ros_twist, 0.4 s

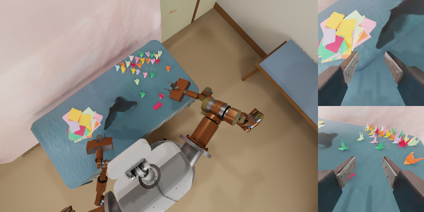R 351 -399 96, 82 34 -47, 40 -92 3, 40. L 347 197 89, 60 -13 -79, -43 -88 -19, 39. Camera 89 -111 1269, 15 -12 -98, -61 -79 0

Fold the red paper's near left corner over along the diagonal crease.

right_twist: {linear: {x: -0.015, y: 0.015, z: 0.000}, angular: {x: 0.00, y: 0.03, z: 0.09}}
right_gripper: {position: 0.038}
left_twist: {linear: {x: -0.015, y: -0.059, z: 0.000}, angular: {x: -0.01, y: 0.09, z: -0.04}}
left_gripper: {position: 0.038}
